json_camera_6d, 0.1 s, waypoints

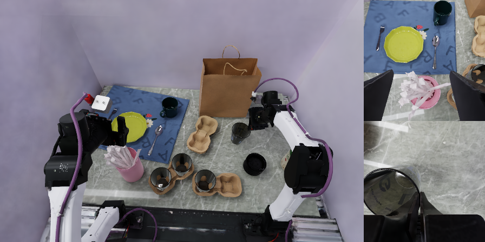R 327 32 974, -20 12 97, 98 -4 20, 4. L -231 21 692, 20 -48 85, 98 18 -13, 87. Camera 935, 0 -56 -83
{"right": {"position": [0.327, 0.032, 0.974], "rotation": [-0.062, -0.992, 0.109, 0.978, -0.039, 0.204], "gripper": 0.004}, "left": {"position": [-0.231, 0.021, 0.692], "rotation": [0.093, -0.858, -0.505, 0.975, 0.180, -0.128], "gripper": 0.087}}

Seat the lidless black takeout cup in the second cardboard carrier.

{"right": {"position": [0.327, 0.021, 0.940], "rotation": [-0.070, -0.994, 0.079, 0.977, -0.052, 0.208], "gripper": 0.001}, "left": {"position": [-0.230, 0.021, 0.692], "rotation": [0.096, -0.861, -0.500, 0.975, 0.183, -0.129], "gripper": 0.087}}
